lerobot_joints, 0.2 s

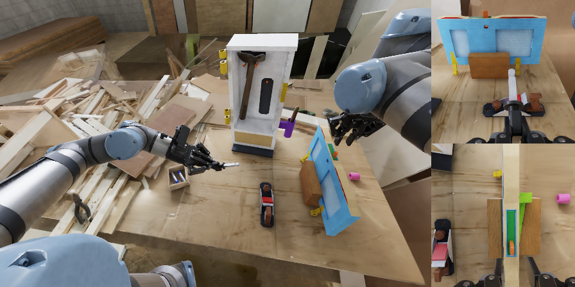R joints -70 -88 -95 -88 90 18, 492 -273 300, -1 -1 -100, 3 -100 1, 30. L joints -65 -84 -121 -100 38 131, 415 120 227, 1 -87 -50, -100 -2 1, 13. Camera 73 6 734, 65 19 -74, 17 -98 -10
{"right_j1.pos": -70.4, "right_j2.pos": -87.7, "right_j3.pos": -94.7, "right_j4.pos": -87.8, "right_j5.pos": 89.8, "right_j6.pos": 17.8, "right_grip.pos": 34, "left_j1.pos": -64.7, "left_j2.pos": -83.9, "left_j3.pos": -121.2, "left_j4.pos": -100.4, "left_j5.pos": 37.9, "left_j6.pos": 131.5, "left_grip.pos": 14}

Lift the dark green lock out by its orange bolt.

{"right_j1.pos": -70.5, "right_j2.pos": -88.2, "right_j3.pos": -99.9, "right_j4.pos": -82.4, "right_j5.pos": 89.8, "right_j6.pos": 17.8, "right_grip.pos": 34, "left_j1.pos": -64.7, "left_j2.pos": -83.9, "left_j3.pos": -121.2, "left_j4.pos": -100.4, "left_j5.pos": 37.9, "left_j6.pos": 131.5, "left_grip.pos": 0}
